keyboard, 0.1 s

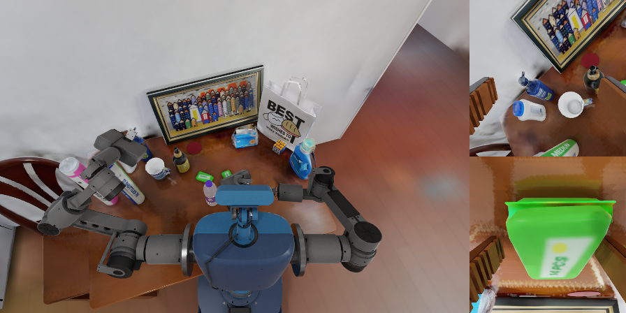R -27 1199 549, -24 87 43, -88 -1 -47, 61. L -373 761 514, 1 63 77, 85 40 -34, 68. Camera 1219, 0 87 50, 100 0 0

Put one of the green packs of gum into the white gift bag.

R> r1 w1 x1
